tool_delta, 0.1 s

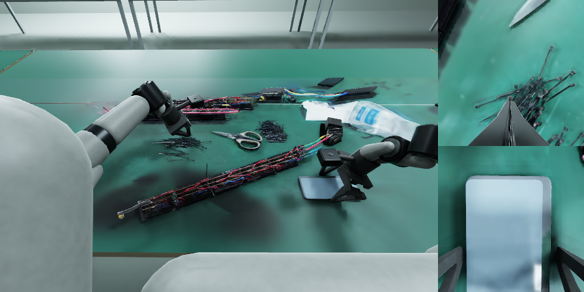R 302 511 348, -42 91 0, 1 0 100, 89. L -113 496 552, 38 91 19, 46 0 -89, 1. Base. Camera 524, -1 71 70, 100 1 0

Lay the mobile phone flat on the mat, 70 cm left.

R500500500500500500458 L500500500500500500499 B500500500
